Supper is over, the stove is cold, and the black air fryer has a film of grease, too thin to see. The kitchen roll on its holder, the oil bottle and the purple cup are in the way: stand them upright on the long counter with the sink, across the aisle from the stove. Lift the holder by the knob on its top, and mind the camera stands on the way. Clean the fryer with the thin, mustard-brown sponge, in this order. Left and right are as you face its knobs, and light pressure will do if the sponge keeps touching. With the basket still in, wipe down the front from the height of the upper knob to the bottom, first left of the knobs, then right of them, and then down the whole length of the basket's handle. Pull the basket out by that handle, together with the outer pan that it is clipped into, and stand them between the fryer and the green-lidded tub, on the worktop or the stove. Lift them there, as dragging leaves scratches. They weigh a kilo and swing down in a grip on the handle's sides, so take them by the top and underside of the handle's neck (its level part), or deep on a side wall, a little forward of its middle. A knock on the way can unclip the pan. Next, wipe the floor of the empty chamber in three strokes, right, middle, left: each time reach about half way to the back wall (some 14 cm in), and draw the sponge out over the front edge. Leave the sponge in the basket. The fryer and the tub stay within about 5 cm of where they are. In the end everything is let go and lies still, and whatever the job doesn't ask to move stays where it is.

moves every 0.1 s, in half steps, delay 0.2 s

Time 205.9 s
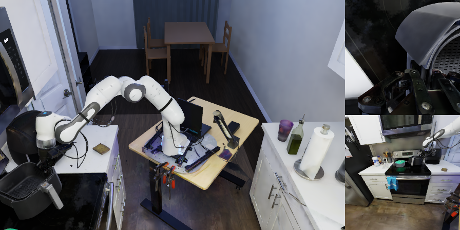C534 R332763492489596476463474411015e441671565

R482562501509504497490
R491564507511502498490
R494556509510502500490
R496548510510502500490
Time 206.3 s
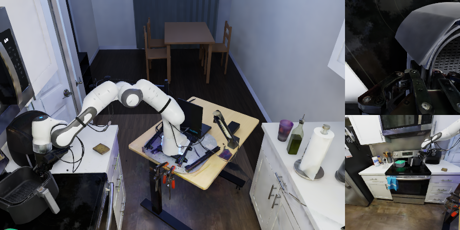C534 R327769489490597476462474411015e436678562

R494540509508504501490
R495536507508504501490
R495528507506504503490
R494524509506502503490
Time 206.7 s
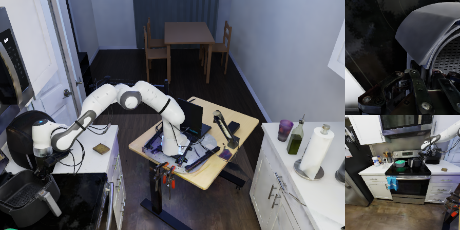C534 R327774489491597477462476411015e435680561

R496518510508502503490
R498516510508502501490
R498516510508502501540
R498516510508502501540
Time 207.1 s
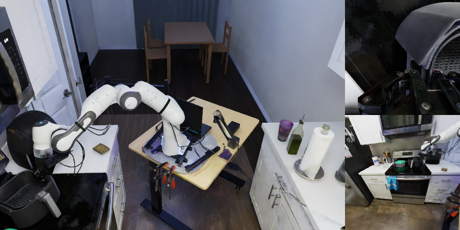C534 R327776489490597477462475411015e434681561

R499516508506502501540
R512530512507502497535
R520540515507500493525
R520540513505500493515
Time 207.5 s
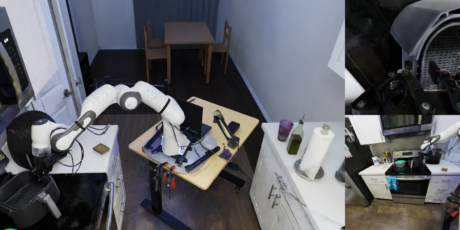C534 R324773489487597477462474411040e434681561

R517530511505500495505
R513516508
R507502505
R506494503
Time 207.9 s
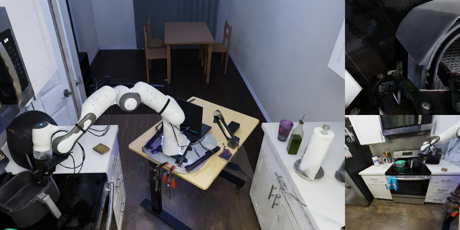C534 R326778490489597480461477411060e434683560

R504492503
R504492503
R504492503
R504494503
R504474503
R504454503
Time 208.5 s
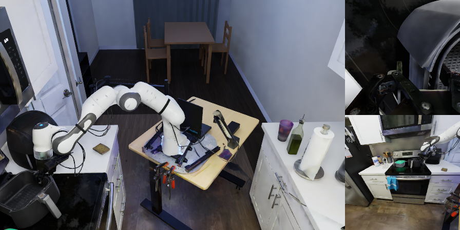C534 R326778490489597480461478411060e434682561

R502422502
R502398502
R511390506504494503528
R519394511509488506528
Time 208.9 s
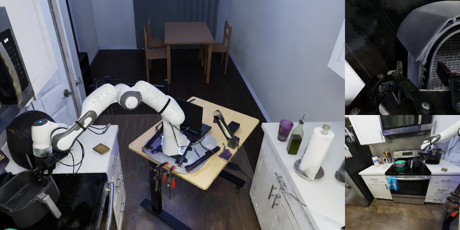C534 R327771490489598481461478411060e436679561

R538426518517478511525
R553458523522470516515
R565484526526466516505
R563494526524466516500
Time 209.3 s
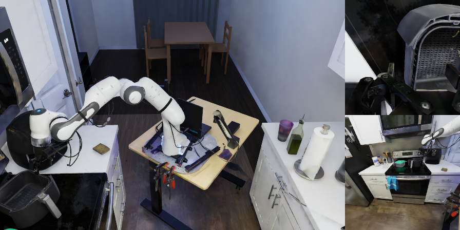C534 R329756492487598486466482408086e441672562

R551496524520470515500
R531498519512478512500
R524498518510480512500
R516498513508482511500
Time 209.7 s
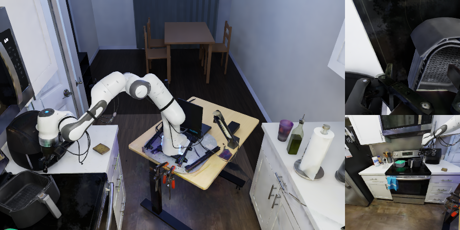C534 R338754495483598496479492403088e448664563

R515498510506482511500
R513496506506482511500
R512494504506482511500
R512494504506484511500
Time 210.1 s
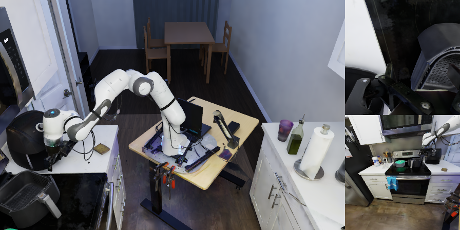C534 R342754498480598500484496401088e452661564

R510494502505484509500
R504496499503486507500
R499498496501488506500
R493498495499490506500
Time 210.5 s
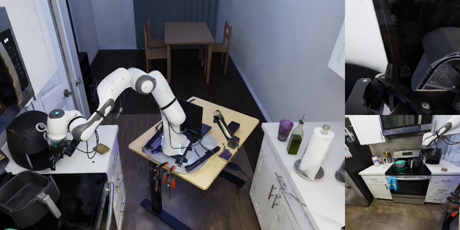C534 R345753500477597503489500401088e455658565

R489500492497492506500
R489500490497492504500
R489500490497492504500
R491500491497494504500
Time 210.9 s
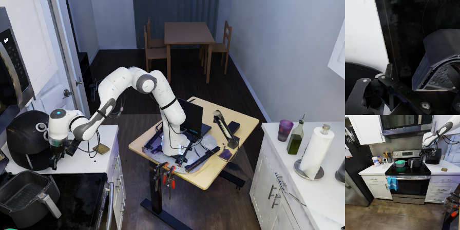C534 R346753500476597503491501400088e456657565

R493500491
R497502493
hold
hold
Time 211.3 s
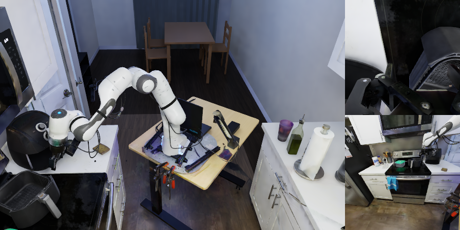C534 R344752499474597502493500400088e456657565

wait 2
R504506503502498498500e498502500
R516520513512488498500e502498498
R535540532525476496500e509496497
R558560554542462492500e515492496
R580574581558448491500e525486496
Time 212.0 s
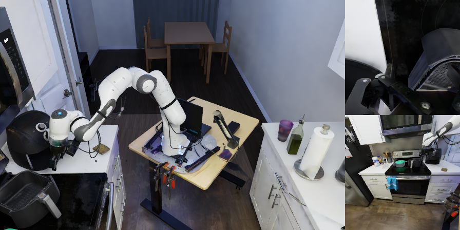C534 R345754500474597503497502400088e456657565

R599578607573434487500e533480497
R609572629583422485500e542474501
R616562648592412480500e550470504
R616548662597404477500e555466509
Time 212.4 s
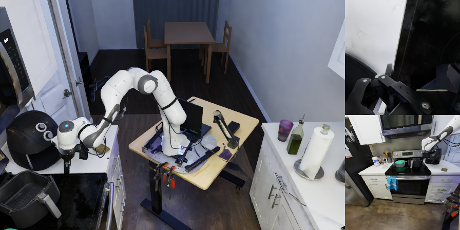C534 R354765508475595519520524405088e457657564

R613532670602400471500e559464511
R605514668604398470500e561464514
R594496661606398468500e562464516
R582482647607398466500e562466518
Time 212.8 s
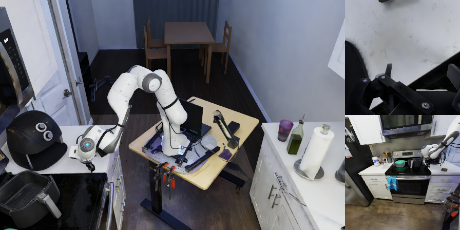C534 R372778532468579552567558453088e463654563

R571470629604400468500e561468522
R558462608598406469500e559468523
R549456587591412472500e556470527
R538454565585420477500e553472526
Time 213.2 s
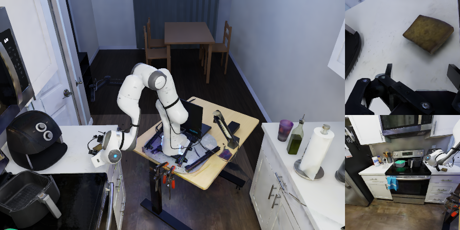C534 R385781553449554567584549525088e469651564

R531454545574428481500e548476528
R522456528561438487500e543478525
R514458514548452491500e537482524
R504460503533466497500e529484521
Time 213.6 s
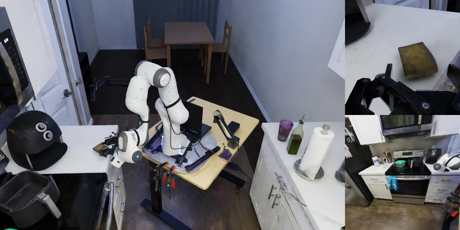C534 R392779565430536561569516570088e474648565

R495462493518478503500e522488518
R488466488507486505500
R484468485503492507500
R482470485501494508500
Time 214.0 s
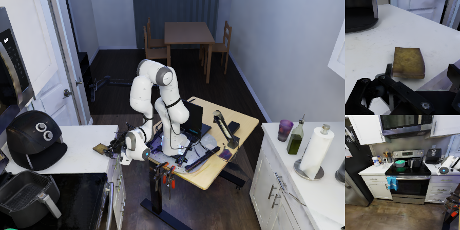C534 R395778568422531555558499582088e477647567

R482470485501494508500
R486476488501496508500
R491484491
R497492493
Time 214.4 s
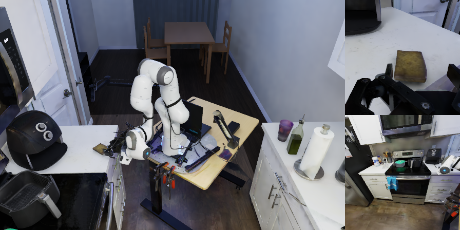C534 R395776567421529554556499583088e478646567

hold
hold
R498504502
R497504504
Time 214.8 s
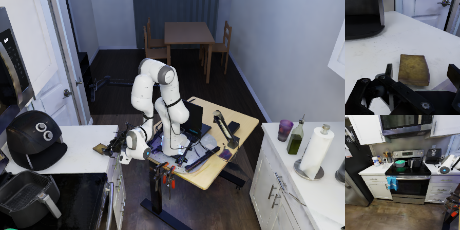C534 R394774566419527553555500584088e479646568

R497504504
R497504504
R498504502
R500504502
hold
R500504498
R500504498
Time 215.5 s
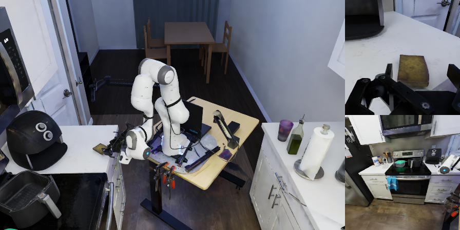C534 R393774566420527553555500583088e478646568

R489520504498502498500
R478538511498506500500
R471550516498508500500
R467556515498510500500
R474548512498508500500
R476540508498506500500
R478534509
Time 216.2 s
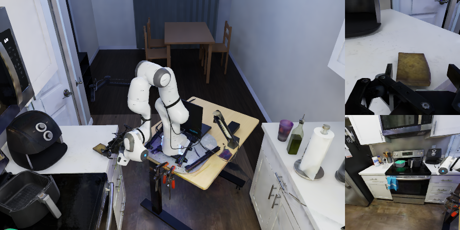C534 R391779568421527556558500582088e474649565

R483524505
R485522508
R487520508
R487520508
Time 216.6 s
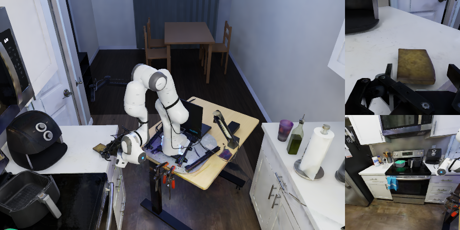C534 R389783569422527557559499581088e469652561

R487522508
R487522508
R487524508
R489518506
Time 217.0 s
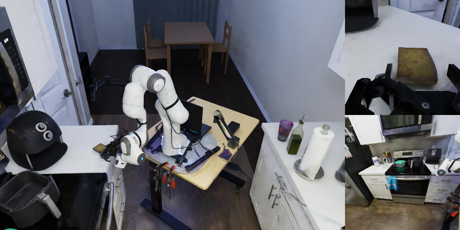C534 R387785570422527557559499581088e467653560

R491514505
R494510501
R496508501
R496506501
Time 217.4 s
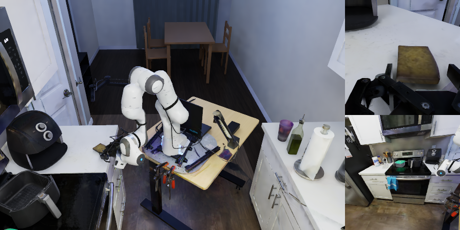C534 R386787571422527557559499581088e465654559

R498506502
R498504500498502500460
R500502498500502500460
R501502496500500500460
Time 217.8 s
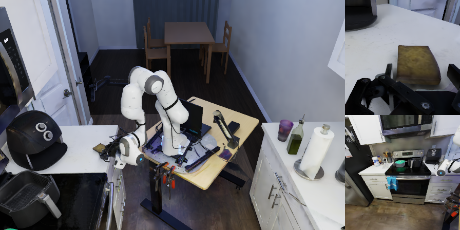C534 R386787571423527557560500580087e465655559

R503502496500500500460
R504500499500500500460
R504500499500500500460
R504500499500500500460
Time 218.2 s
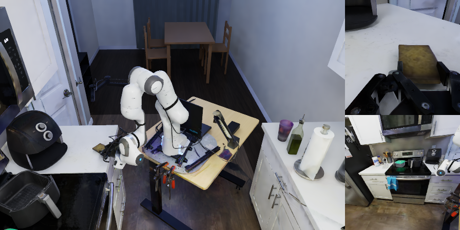C534 R385787571423528557560500580058e464655559

R504500501500500500460
hold
hold
hold
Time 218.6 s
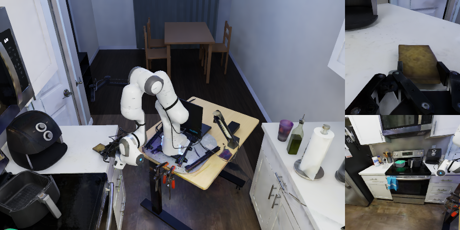C534 R385788571423528557559500580058e465655559

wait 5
R502478500
R500456500
R476438488500496498490
R453426476499492496490
R430436467499488492490
R413450460497482491490
R405468459499480492490
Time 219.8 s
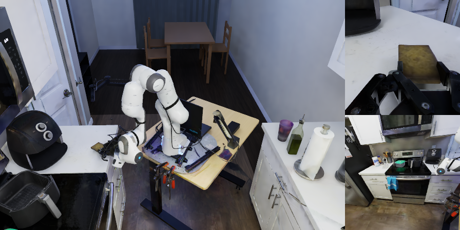C534 R383783569422528556559501581058e467652561

R399480460499480492490
R397486459501480492490
R401490460501482492490
R420494471503486494490
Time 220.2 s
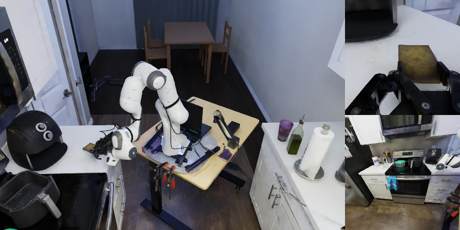C534 R372778563419533548552502585058e468651565

R429498475505488495490
R435502478505488495490
R439502478505488495490
R442500481503488494490
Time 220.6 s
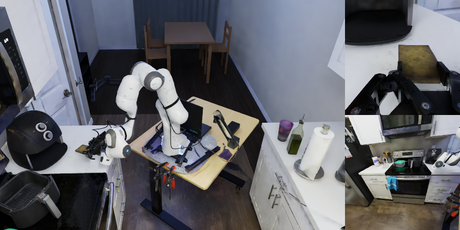C534 R363777558417535543547502588058e466651565

R448498486505490497490
R453498489505490497490
R457498489505490497490
R459498490505492497490
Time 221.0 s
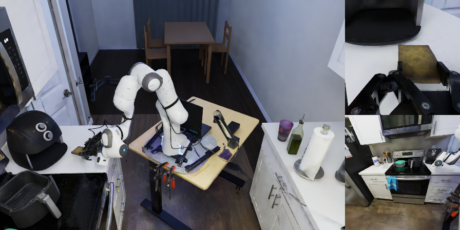C534 R358777556416537540544502590058e464652565

R459498491505492497490
R461498492504492499490
R466498495504492499490
R472498498504494499490
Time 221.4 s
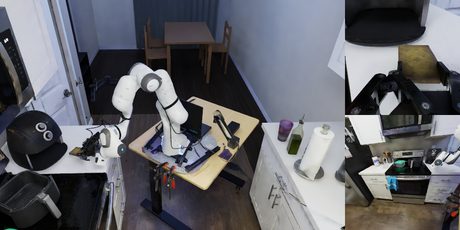C534 R355777554416538538542502591058e463653565

R476498498504496499490
R478498499504496499490
R478498499504496499490
R478498499504496499490
